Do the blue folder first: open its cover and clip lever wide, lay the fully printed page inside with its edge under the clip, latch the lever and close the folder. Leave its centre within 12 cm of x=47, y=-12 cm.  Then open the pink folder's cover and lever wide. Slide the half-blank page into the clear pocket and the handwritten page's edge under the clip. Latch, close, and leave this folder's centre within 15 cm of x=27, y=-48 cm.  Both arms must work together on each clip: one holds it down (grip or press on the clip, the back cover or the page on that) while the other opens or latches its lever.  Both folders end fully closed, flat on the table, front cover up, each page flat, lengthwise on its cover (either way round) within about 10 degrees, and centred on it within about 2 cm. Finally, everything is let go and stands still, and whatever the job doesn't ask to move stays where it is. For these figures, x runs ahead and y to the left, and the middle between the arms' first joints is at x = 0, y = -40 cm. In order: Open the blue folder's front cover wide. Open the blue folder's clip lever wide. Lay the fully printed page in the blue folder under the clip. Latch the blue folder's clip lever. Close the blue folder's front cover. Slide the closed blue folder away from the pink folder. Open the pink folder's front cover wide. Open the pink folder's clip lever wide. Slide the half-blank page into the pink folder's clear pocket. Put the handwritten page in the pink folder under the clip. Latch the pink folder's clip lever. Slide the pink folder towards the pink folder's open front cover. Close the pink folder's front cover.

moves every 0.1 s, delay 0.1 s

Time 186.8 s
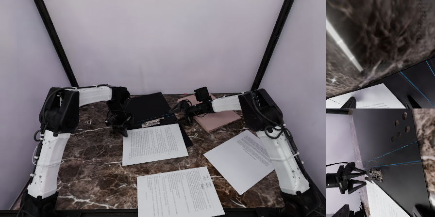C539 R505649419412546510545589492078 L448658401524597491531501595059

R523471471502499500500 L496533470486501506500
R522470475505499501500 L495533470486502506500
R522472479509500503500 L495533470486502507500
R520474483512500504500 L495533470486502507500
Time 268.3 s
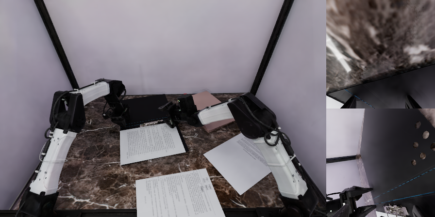C539 R490648423430545555536589472077 L442658417526597497518498598058

R487506497497500500500 L495529476487499504500
R490505498497500500500 L495529476487499505500
R493504500497500500500 L495529476487499505500
R495500501497500501500 L495529476487499505500
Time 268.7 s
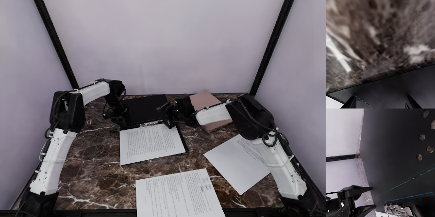C539 R488648422430546555537589473077 L442658417526597497518498598058

R495497501497500501500 L495529476487499505500
R495494501 L495529476487499505500
R494491502 L495529476487499505500
R493488502 L495529476487499505500
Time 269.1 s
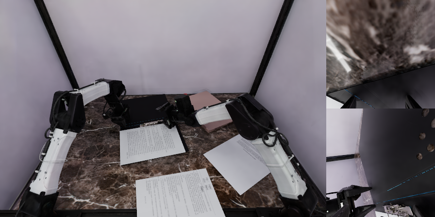C539 R488648422431547555537588472077 L442658417526597497518498598058

R493486502 L495529476487499505500
R491485504 L495529476487499505500
R488484505 L495529476487499505500
R486484507500500503500 L495529476487499505500
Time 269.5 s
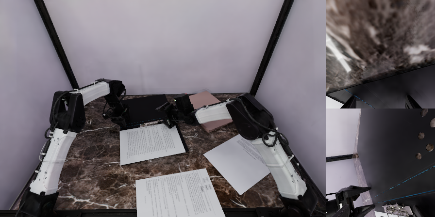C539 R488648422431549554539587470077 L442658417526597497518498598058

R484484508501500504500 L495529476487499505500
R483485507501500504500 L495529476487500504500
R482485506501500505500 L495529476487500504500
R483484504501499505500 L495529476487500505500
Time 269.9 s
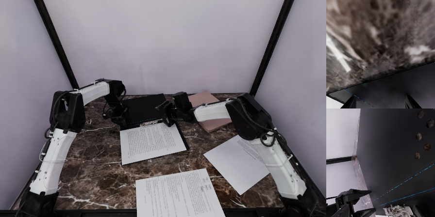C539 R487648425433551554540586469077 L442658417526597497518498598058

R484484503502499505500 L495529476487500505500
R484484501502498506500 L495529476487500505500
R485484500502498506500 L495529476487500505500
R485483500502498506500 L495529476487500505500
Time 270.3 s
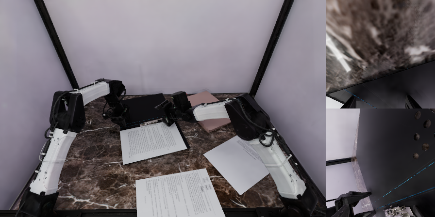C539 R487648426434551555540586468077 L442658417526597497518498598058

R485484500502498506500 L495529476487500505500
R486484499502498506500 L495529476487500505500
R488487498502498505500 L495529476487500505500
R491490498501498504500 L496529476487500505500
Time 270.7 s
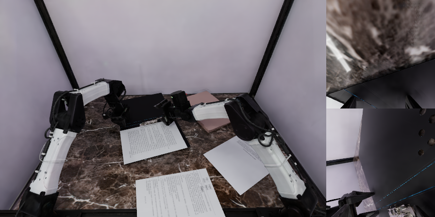C539 R485646426433550555538587468078 L442658417526597497518498598058

R494491499501498503500 L496529476487500504500
R496493500501498502500 L496529476487500504500
R498495500 L495529476487500505500
R499497501 L495529476487500505500
